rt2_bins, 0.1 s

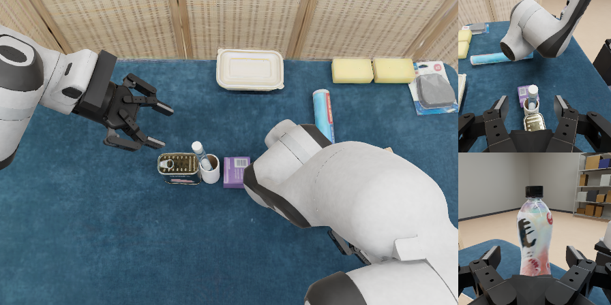R 376 -292 134, -64 -76 -12, -76 64 -1, 85. L 513 183 271, -1 -79 -61, -100 2 -1, 60. Camera 253 21 862, 36 4 -93, 15 -99 1

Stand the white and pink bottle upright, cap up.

0 128 128 128 128 128 128 0 128 128 128 128 128 128 75
